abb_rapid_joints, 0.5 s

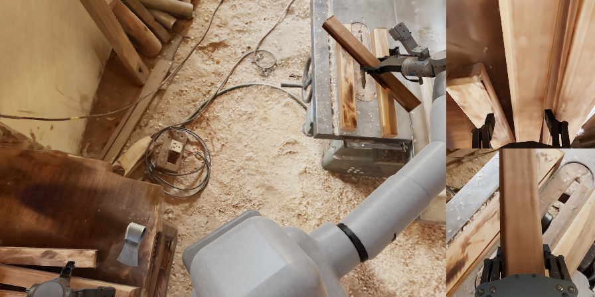R joints 95 83 -134 -34 81 8 53, 391 -752 78, 65 3 -76, 10 -99 5, 53. L joints -42 113 60 -132 21 -6 -63, 263 459 76, 20 26 -94, -78 63 0, 72. Camera 118 29 1003, 27 -16 -95, -50 -87 0
T_ROB_R: MoveAbsJ [95.5,82.6,-134.4,-34.2,80.5,7.9,53.1], vmax, fine, tool0;
T_ROB_R: g_MoveTo 52.7;
T_ROB_L: MoveAbsJ [-41.5,113.1,59.7,-132.2,21.4,-6.0,-63.5], vmax, fine, tool0;
T_ROB_L: g_MoveTo 71.7;

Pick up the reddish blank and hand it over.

T_ROB_R: MoveAbsJ [93.2,81.8,-134.7,-33.4,82.9,6.7,52.9], vmax, fine, tool0;
T_ROB_R: g_MoveTo 12.2;
T_ROB_L: MoveAbsJ [-41.3,112.4,59.7,-132.0,21.6,-5.7,-63.6], vmax, fine, tool0;
T_ROB_L: g_MoveTo 72.4;
